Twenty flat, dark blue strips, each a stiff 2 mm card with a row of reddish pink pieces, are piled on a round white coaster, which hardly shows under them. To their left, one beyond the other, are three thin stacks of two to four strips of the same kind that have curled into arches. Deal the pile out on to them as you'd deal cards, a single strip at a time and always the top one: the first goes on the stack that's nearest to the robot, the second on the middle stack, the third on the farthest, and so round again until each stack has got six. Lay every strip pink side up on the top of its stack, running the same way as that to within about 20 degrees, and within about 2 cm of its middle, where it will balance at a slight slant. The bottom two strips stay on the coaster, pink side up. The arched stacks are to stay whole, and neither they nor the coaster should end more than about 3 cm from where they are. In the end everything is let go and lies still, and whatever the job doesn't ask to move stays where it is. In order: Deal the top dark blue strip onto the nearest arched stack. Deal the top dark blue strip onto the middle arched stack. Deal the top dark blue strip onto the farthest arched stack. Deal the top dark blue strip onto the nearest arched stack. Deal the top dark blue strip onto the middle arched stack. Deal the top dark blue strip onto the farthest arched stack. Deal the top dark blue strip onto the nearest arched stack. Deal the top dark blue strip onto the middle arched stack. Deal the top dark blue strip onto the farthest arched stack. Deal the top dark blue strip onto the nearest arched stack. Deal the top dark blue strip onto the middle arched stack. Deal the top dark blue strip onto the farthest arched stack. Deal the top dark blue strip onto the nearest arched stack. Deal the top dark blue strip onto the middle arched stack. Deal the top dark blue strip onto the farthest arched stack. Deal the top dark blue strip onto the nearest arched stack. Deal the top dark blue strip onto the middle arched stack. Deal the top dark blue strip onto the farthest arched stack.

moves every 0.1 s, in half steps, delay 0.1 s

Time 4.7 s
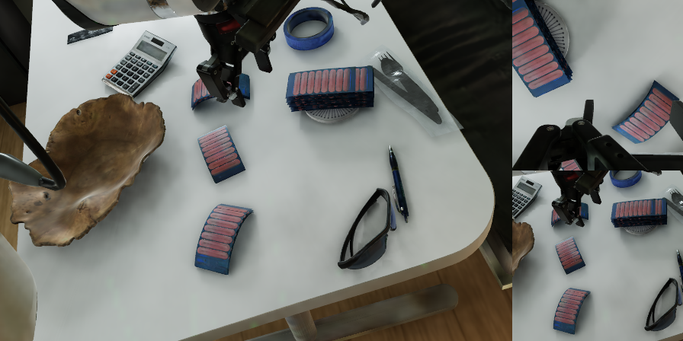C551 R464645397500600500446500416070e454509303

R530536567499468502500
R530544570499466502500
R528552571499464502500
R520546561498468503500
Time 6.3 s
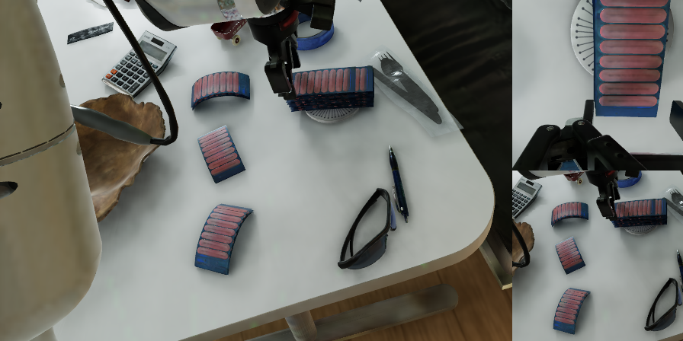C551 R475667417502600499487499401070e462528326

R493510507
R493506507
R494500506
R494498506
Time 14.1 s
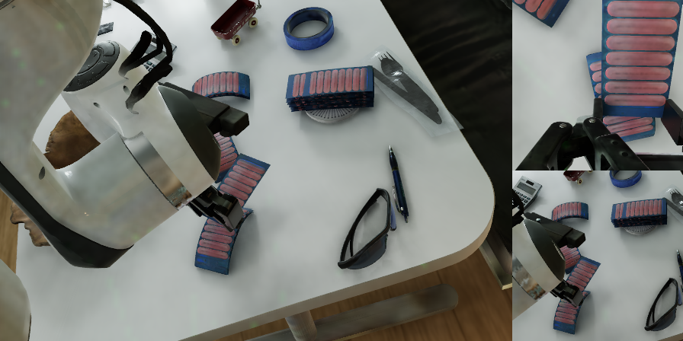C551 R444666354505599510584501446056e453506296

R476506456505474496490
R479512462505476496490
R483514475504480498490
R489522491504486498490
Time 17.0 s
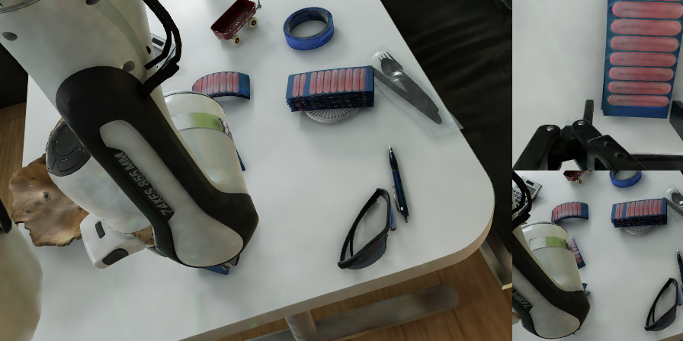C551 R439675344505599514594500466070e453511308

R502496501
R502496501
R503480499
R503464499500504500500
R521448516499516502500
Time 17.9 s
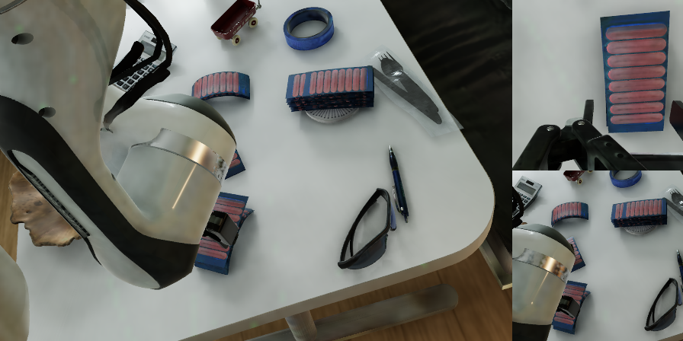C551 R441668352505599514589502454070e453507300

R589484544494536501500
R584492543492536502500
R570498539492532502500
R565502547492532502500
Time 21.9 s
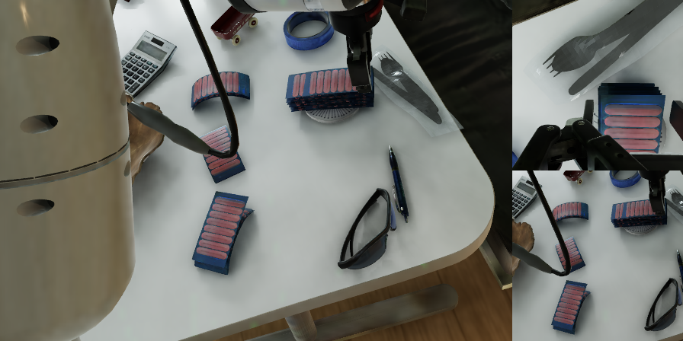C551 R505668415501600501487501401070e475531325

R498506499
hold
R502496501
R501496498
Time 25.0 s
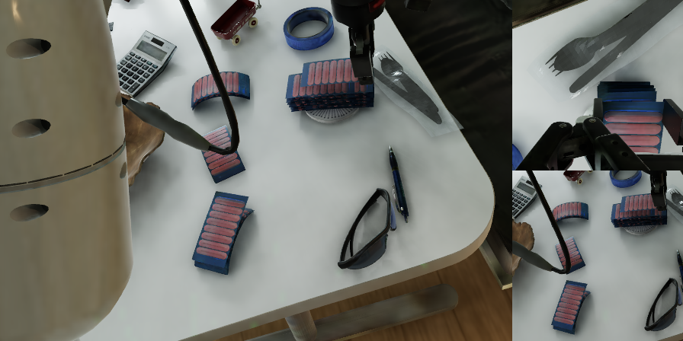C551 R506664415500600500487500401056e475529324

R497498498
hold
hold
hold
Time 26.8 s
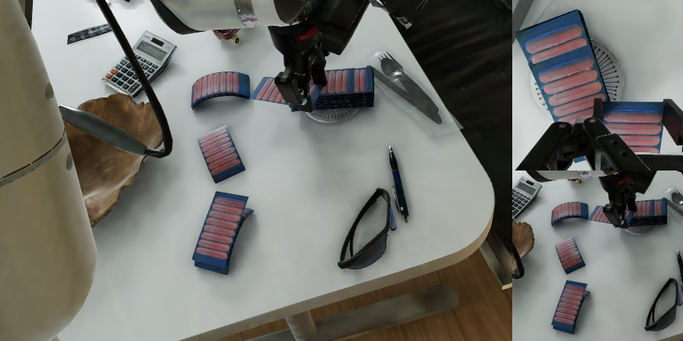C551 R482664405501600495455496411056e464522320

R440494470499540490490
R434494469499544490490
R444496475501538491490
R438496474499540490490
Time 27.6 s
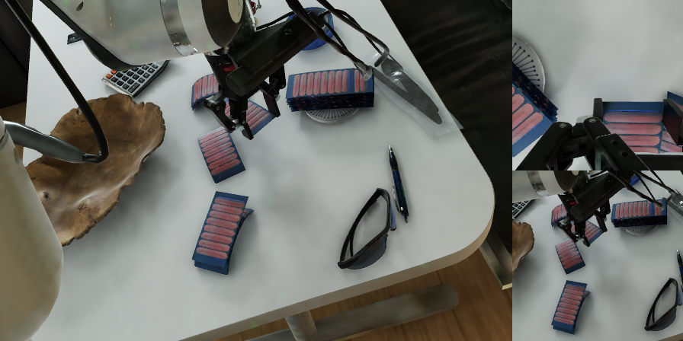C551 R461665395504599489425496434056e453518317

R443494477501538491490
R443500477500538493490
R450504477500536493490
R457506479500534493490
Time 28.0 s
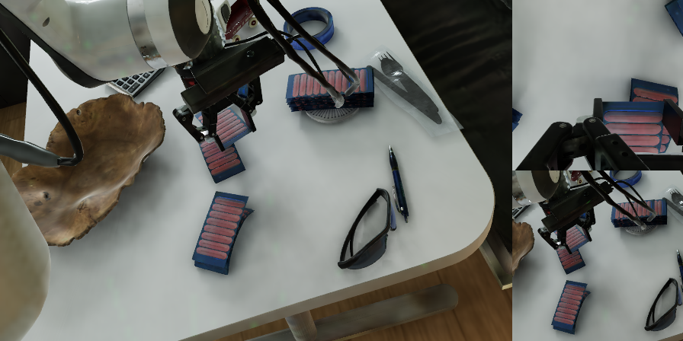C551 R450665390504599487414497449056e449517315

R463508483500530493490
R477504495502520494490
R488508500502514494490
R498512503503512495490
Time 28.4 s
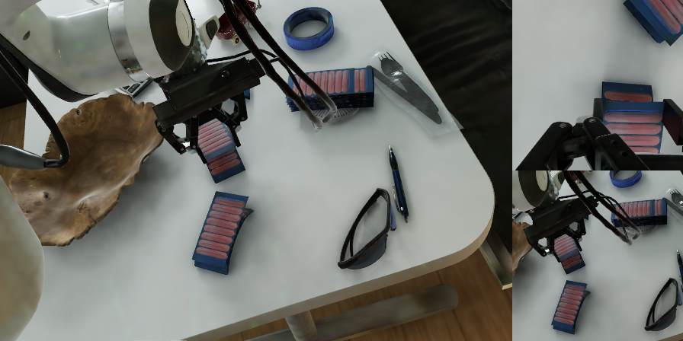C551 R444667386504599485409497459056e447516315

R499516504503510495490
R498520506503510495490
R497524508503508495490
R496526509503508495490
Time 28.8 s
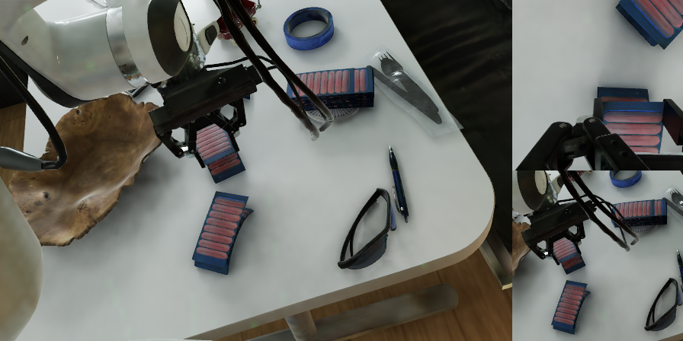C551 R443668385504599485408498462056e446517315

R496526509503508495490
R500522512503506495490
R500518514503506495490
R502514516503506495490
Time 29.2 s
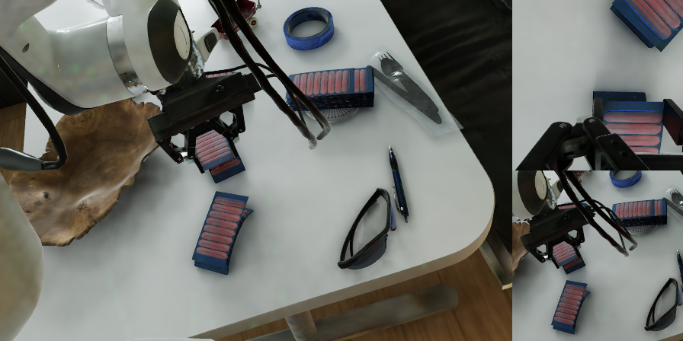C551 R443670384504599484407498463056e446517316

R503512517503504495490
R503512517503504495490
R503512517502504497490
R502510516502504497514
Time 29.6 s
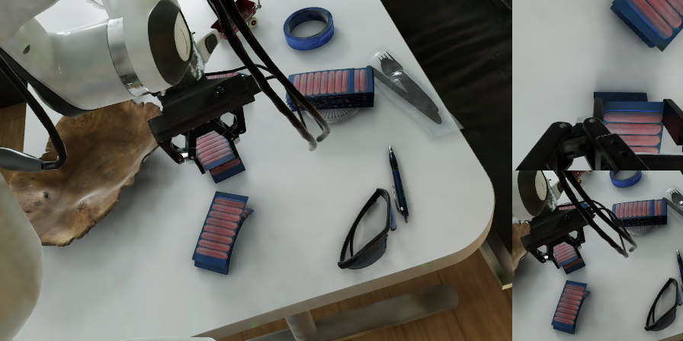C551 R443670384504599485407499464056e445518316

R500506514501502498514
R500504512501500498514
R501502510500500500505
R501500506
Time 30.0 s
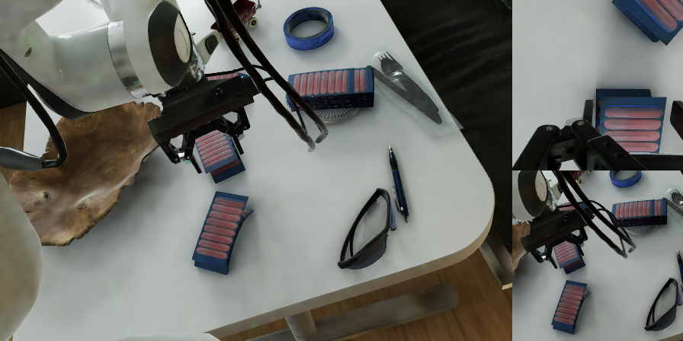C551 R443672386505599486406500465070e444519317

hold
hold
R501498496
R501498496
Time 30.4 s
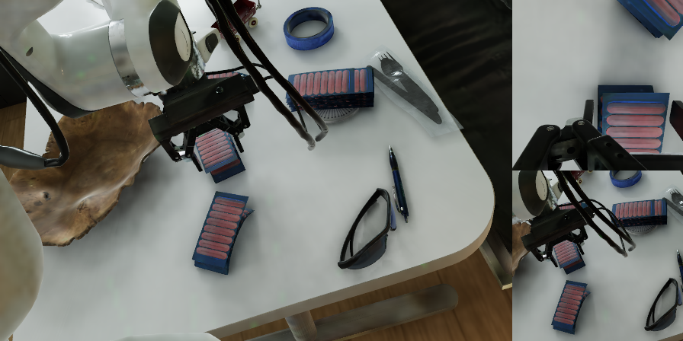C551 R443672386505599486406500465070e444519318

R501498496
R501498496
R501498496
R501498496
R501498496
R501498496
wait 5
R501482506502496501500
R505468511502492501500
R520460528503476502500
R535458542504460505500
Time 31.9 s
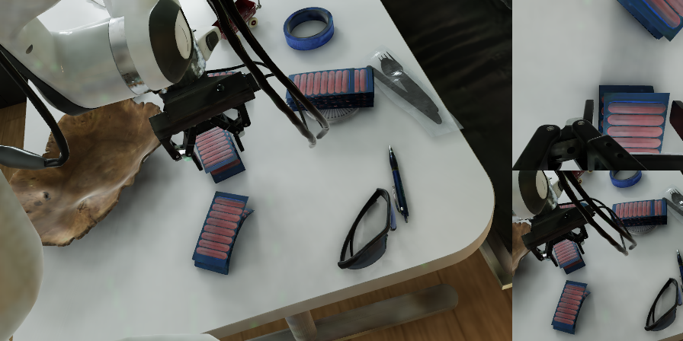C551 R443670387505599486407500464070e445518317

R549468553504450505500
R558478557505444503500
R561488559505442503500
R559494560505440503500
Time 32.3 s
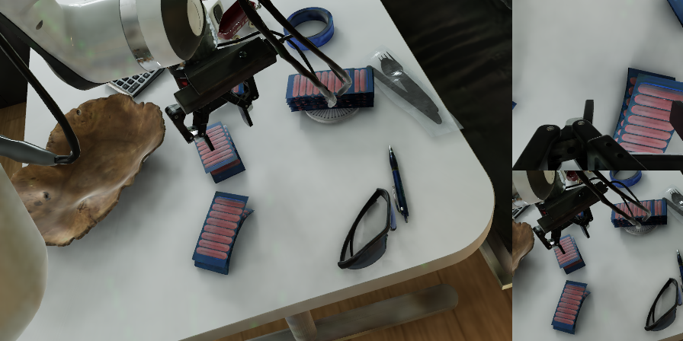C551 R450665394504599490418497444070e448517316

R558500562505440503500
R558504564505440503500
R557508566505440503500
R558510569505440503500
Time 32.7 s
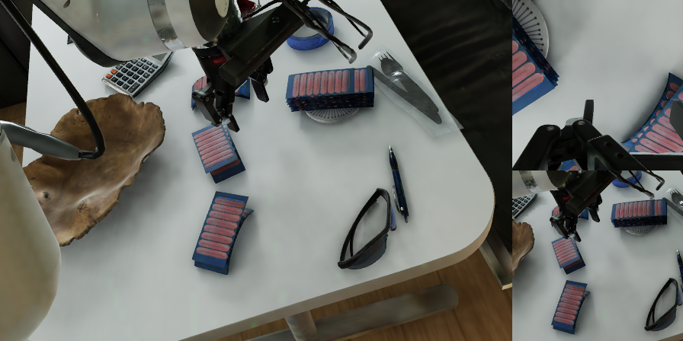C551 R458663401503600494437497422070e453518318

R557512571505440503500
R555512569505442503500
R541514554502456501500
R536518547503460499500
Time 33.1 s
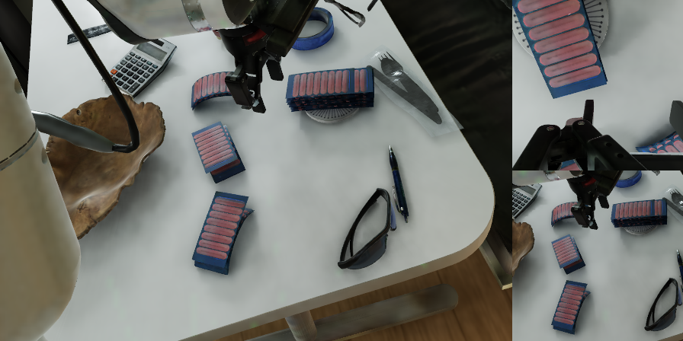C551 R467662409501600498461498408070e458521320

R531520544503462499500
R526522544503464499500
R525520538503470499500
R520526532501478498500
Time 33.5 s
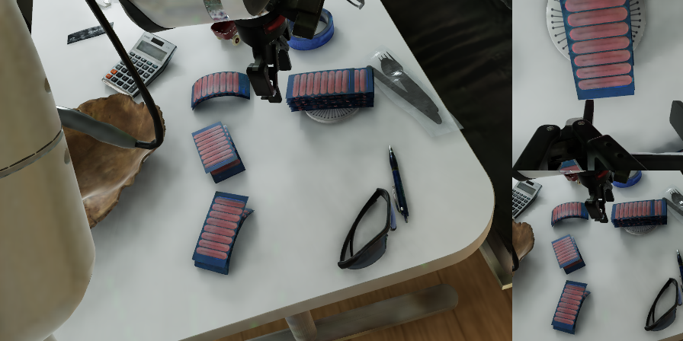C551 R471663414500600499477499403070e462524322

R515528524501484498500
R510530521501488498500
R508532520501490498500
R510532521501490498500
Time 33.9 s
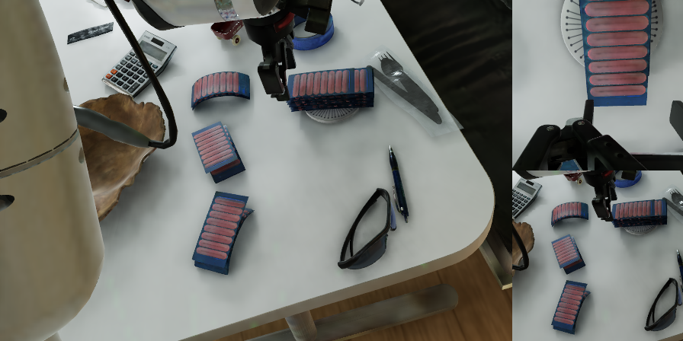C551 R473665416499600500483499401070e464526324

R512532522501490498500
R510528521501492498500
R508522520502494497500
R506518516502494497500
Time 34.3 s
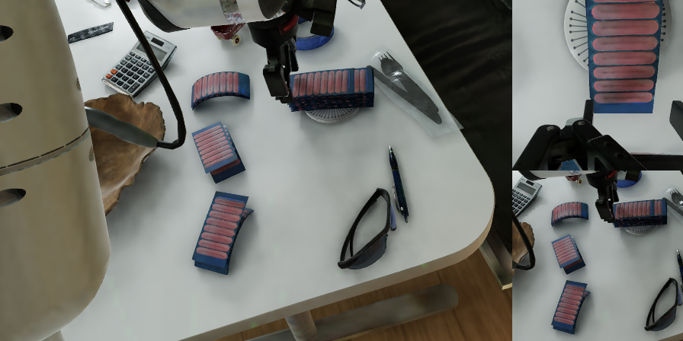C551 R474667416499600499485499401070e465528326

R505514515502494497500
R503512514502496497500
R505512515
R504512512
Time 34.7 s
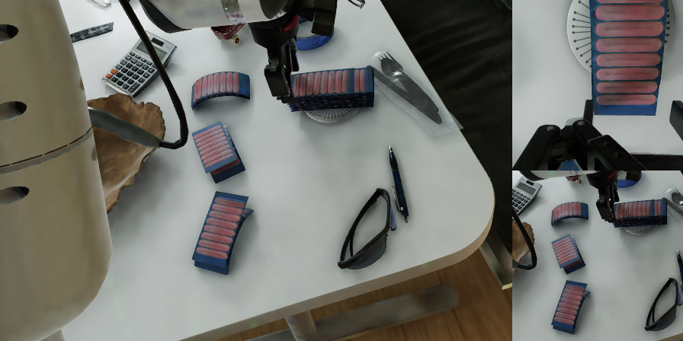C551 R474668417499600499486499401070e465528326

R503510509
R500508507
R499504504
hold
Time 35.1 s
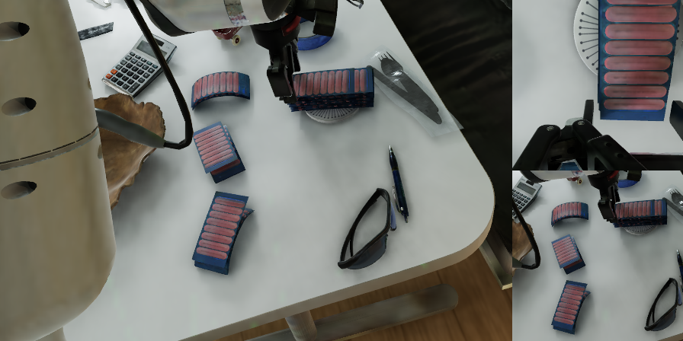C551 R474670418500600500488500401070e465530327

hold
hold
hold
R499498497
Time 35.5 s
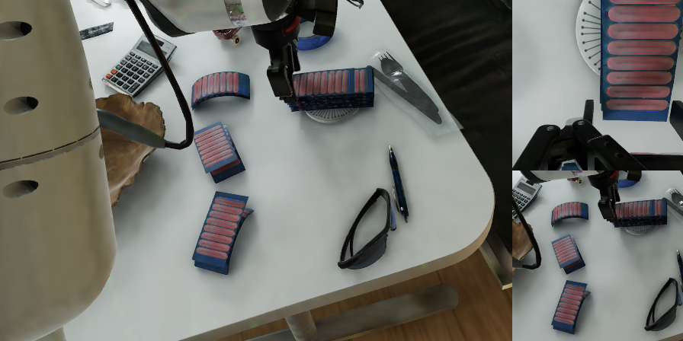C551 R474670419500600500487500401070e465530328

R499498497
R499498497
R499498497
R499498497
R498496496
R497496498
R497496498500498500493
R498496496500500500493
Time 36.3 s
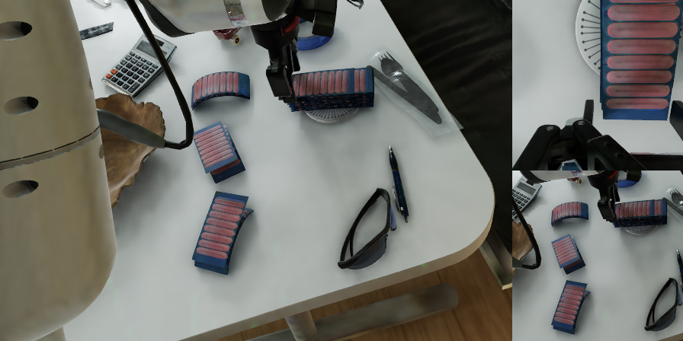C551 R474670419500600500487500401069e465530328

R499496497500500500477
R499496497500500500483
R499496497500500500485
R499496497500500500489
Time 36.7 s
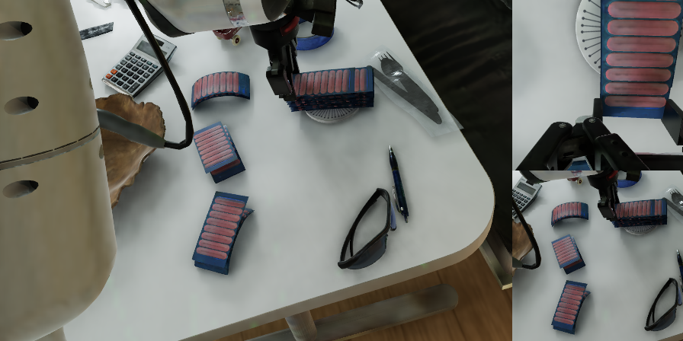C551 R474670419500600500487500401056e465530328

R499490497500500500489
R499484497500500500489
R501474496
R499466494
R499468490
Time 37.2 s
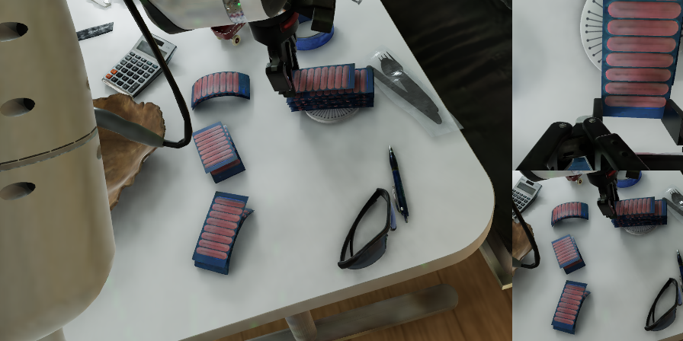C551 R474668420500600501487501401056e465529327

R497474486
R497484483
R495492482
R497496483
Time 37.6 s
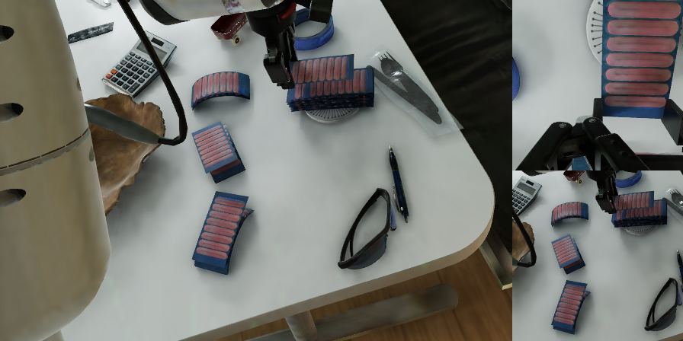C551 R474664421501600502487502401056e465528326

R497498483
R497498486
R498496492
R498498496
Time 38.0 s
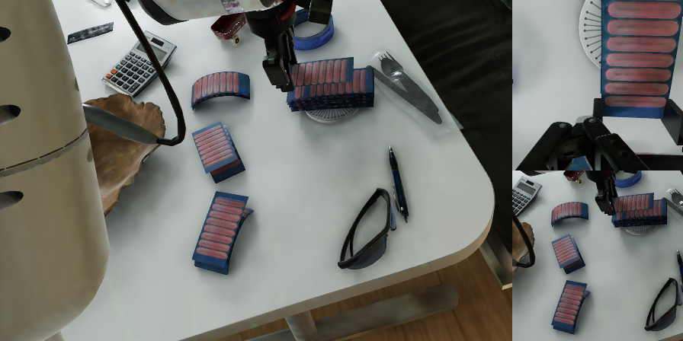C551 R474664419500600500487500401056e465527325

hold
hold
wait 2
R484498506499498502490
R469496511501496503490
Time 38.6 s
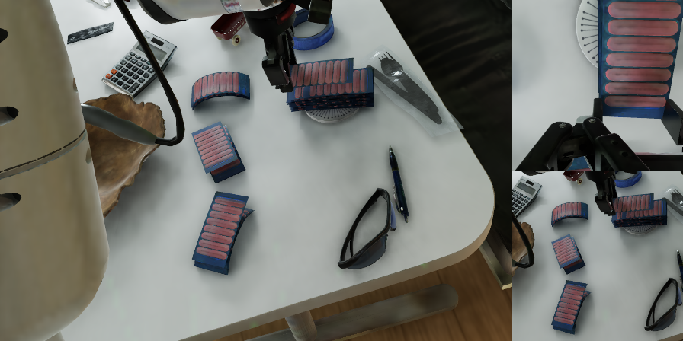C551 R474664418500600500487500401056e464527325

R442494519501494506490
R422494528500492507490
R420494531500492507490
R417496536500490507490
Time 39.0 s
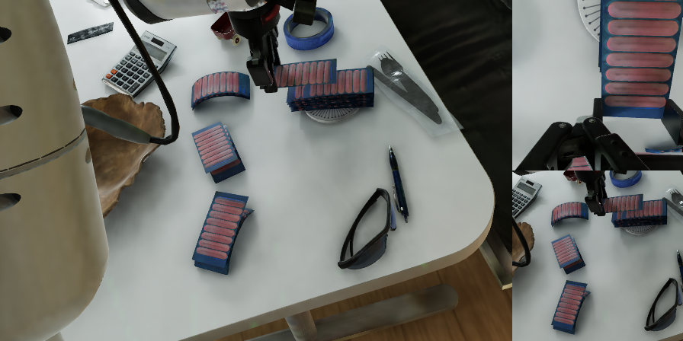C551 R465663419497600500490500401056e463526325

R415500542500490507490
R413504546500490507490
R438510540501494506490
R437516542501494506490
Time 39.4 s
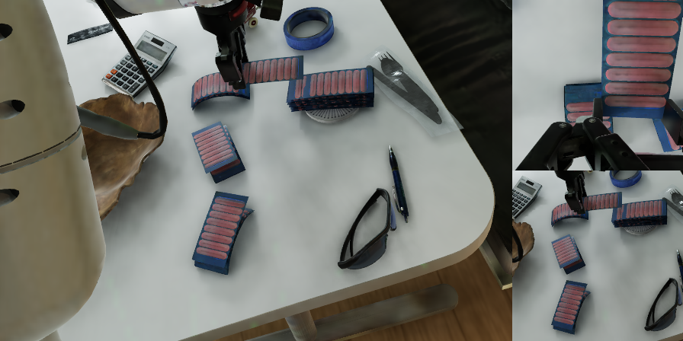C551 R452661422493600500495500400056e461527326

R433518544500494507490
R418518549499492509490
R435518544500494507490
R435524544501494506490
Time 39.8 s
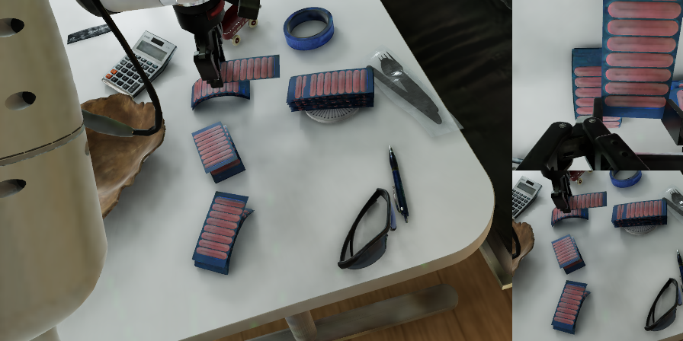C551 R442660425490599500499500400056e459529328

R441530543499494504490
R442532541498494506490
R445530540499494504490
R457528536
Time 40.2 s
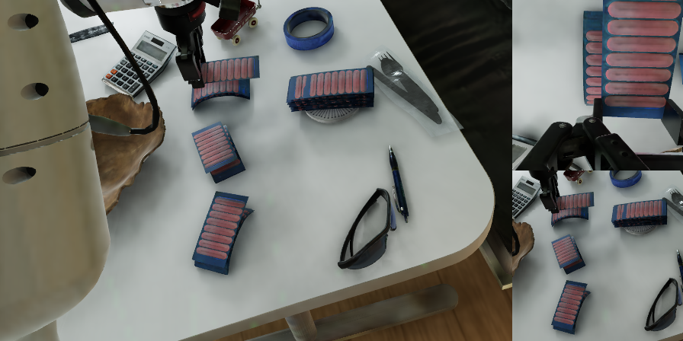C551 R433662428487599499503500400056e457532330

R469532532501498503490
R480536527
R485538526
R486538525
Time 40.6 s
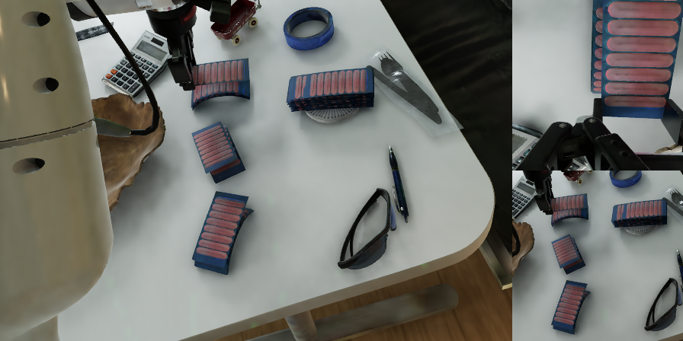C551 R429664430486599499504500400056e456535332

R486536525
R485536526502500501490
R487532527
R490528527
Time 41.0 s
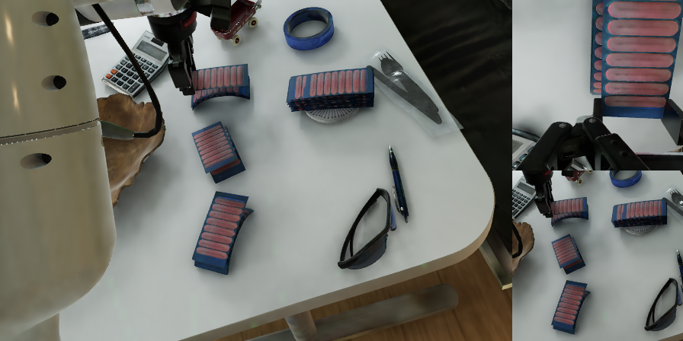C551 R427667430485599498505499400056e456536334

R492524526
R494522524
R494520524
R494520524
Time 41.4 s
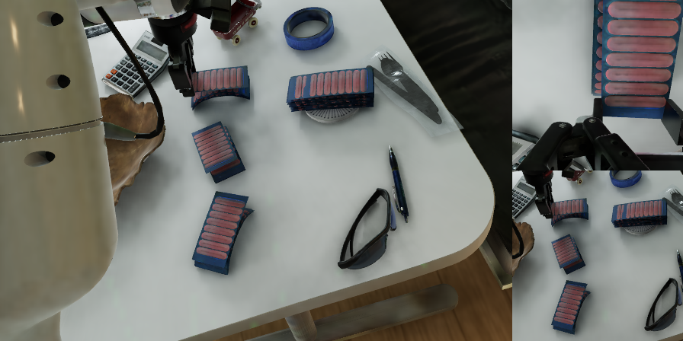C551 R427668430485599498505499400056e456538334

R496520521
R499516516503500499514
R503510509501500498514
R506502506501500498514
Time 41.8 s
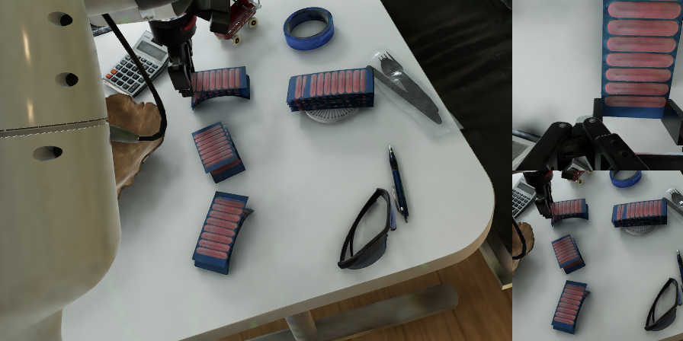C551 R425670432484599499505500400061e455540336

R506496502501500498505
R504494498
R502496497
R502496494
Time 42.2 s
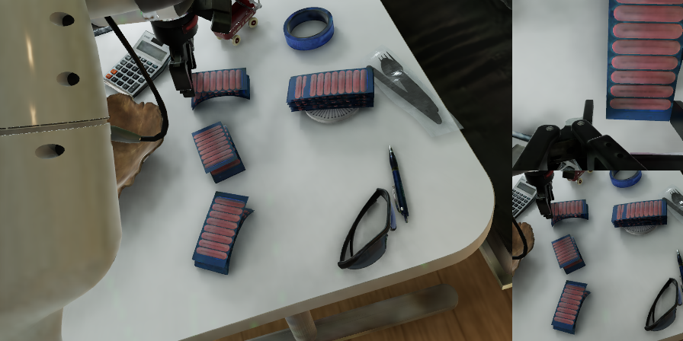C551 R426671434484599500504500400070e455541336

R502496494
R502496494
R502496494
R502496494
R502496494
R502496494
R502498494
R502498494
R502500494
R501500496
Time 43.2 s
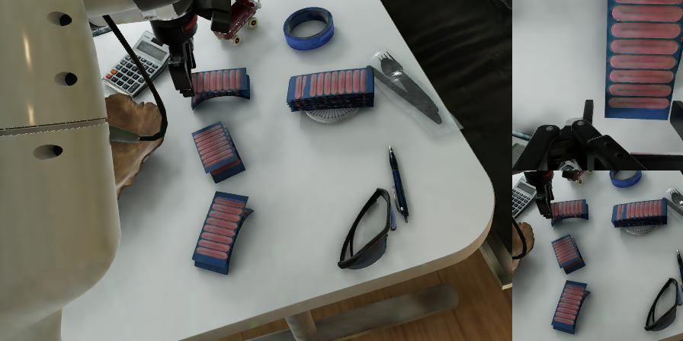C551 R426670433485599499504500400070e455541336

hold
hold
hold
hold
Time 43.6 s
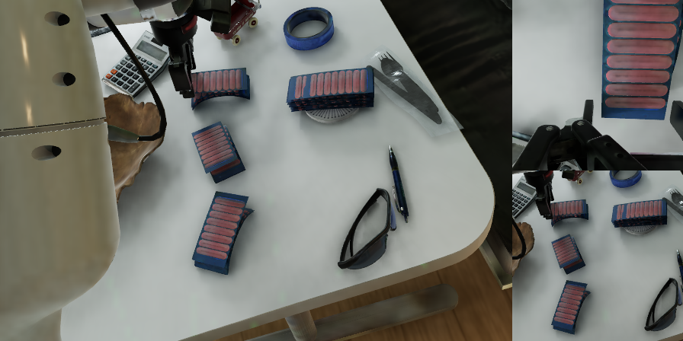C551 R426670433485599499505500400070e455540336

R507488500
R514474500
R543470492499502497500
R569470483498504496500
R577476477
R586484471497504498500
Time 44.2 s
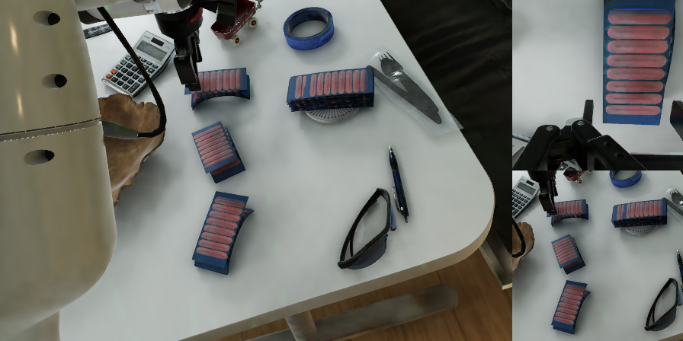C551 R432667433487599501502501400070e456537334

R589490467497502498500
R591494467498502496500
R564494475
R565494478499500497500
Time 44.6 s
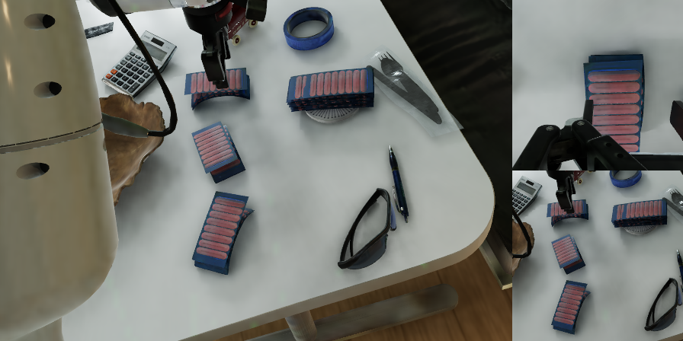C551 R446665429489599500498500400070e460534331

R569496478
R582496477499500497500
R564498482
R569496483501500498500
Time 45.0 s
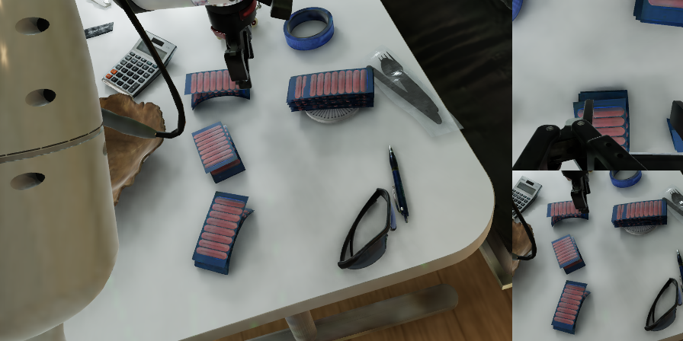C551 R457665426491600500496499400070e463532329

R570496481501500498500
R581496479501500496500
R563496484
R566496483
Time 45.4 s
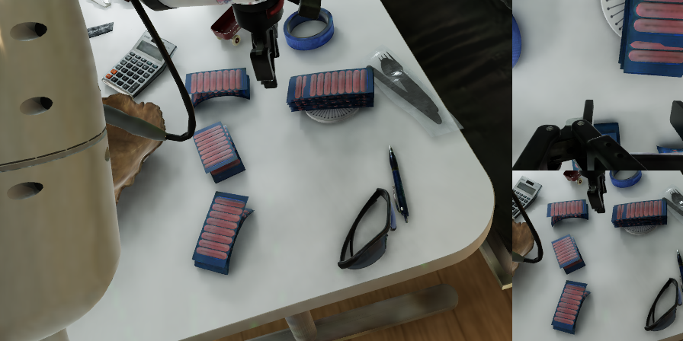C551 R468665424493600500493499400070e466530328

R571498482499498497500
R583498480501500496500
R566498483
R568498485
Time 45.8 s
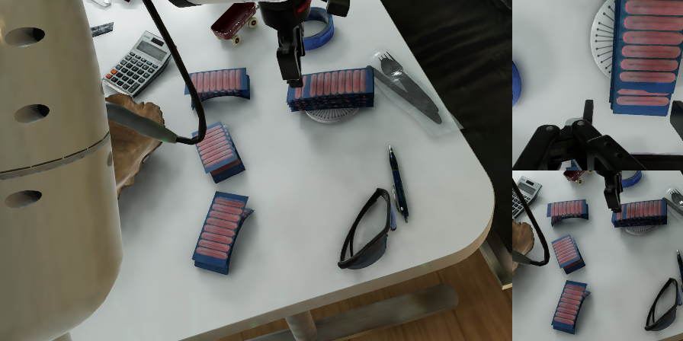C551 R479664421496600500490499400070e469529326

R571498482499498497500
R583498480501500496500
R565498485
R559502486
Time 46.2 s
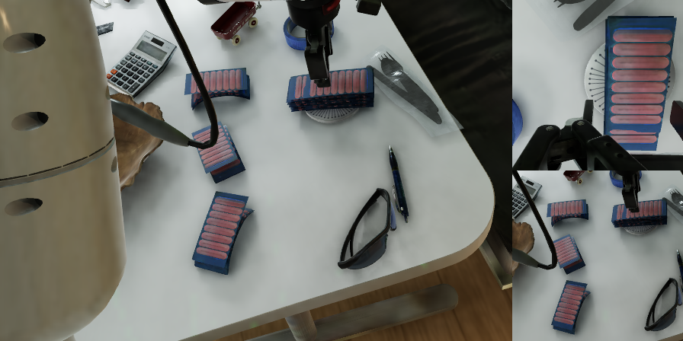C551 R491664418498600500487500401070e472529325

R553506489501496498500
R551510488501498498500
R547510490
R540512493
